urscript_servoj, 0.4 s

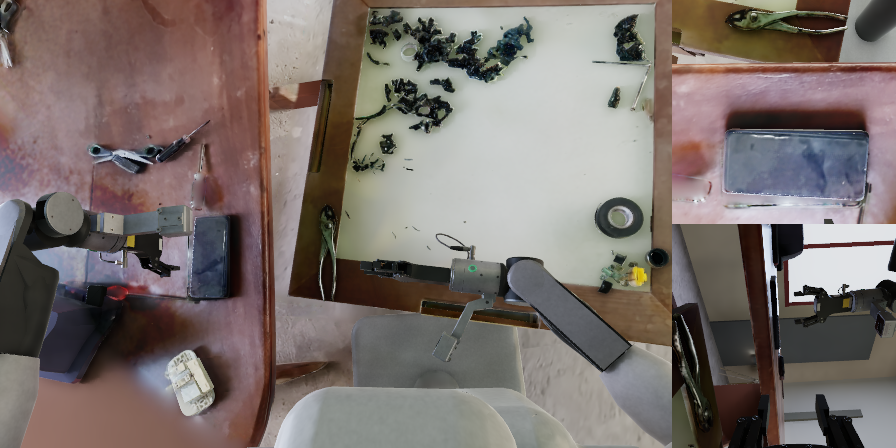R joints -5 30 -37 -98 -77 -42 -17, 272 87 148, 18 98 2, 6 -3 100, 40. L joints -18 92 27 -96 -10 5 -79, 333 452 186, 2 -13 -99, -100 -4 -2, 70. Camera 156 -24 977, 23 19 -95, -4 -98 -21
servoj([-0.0802, 0.5320, -0.6507, -1.7189, -1.3510, -0.7283, -0.2975]) # right
rq_move(112) # right
servoj([-0.3083, 1.6079, 0.4639, -1.6817, -0.1799, 0.0947, -1.3874]) # left
rq_move(0) # left

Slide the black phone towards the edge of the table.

servoj([-0.0442, 0.5203, -0.6833, -1.7061, -1.4196, -0.7373, -0.3228]) # right
rq_move(115) # right
servoj([-0.1854, 1.6405, 0.3684, -1.6877, -0.1661, 0.0535, -1.3881]) # left
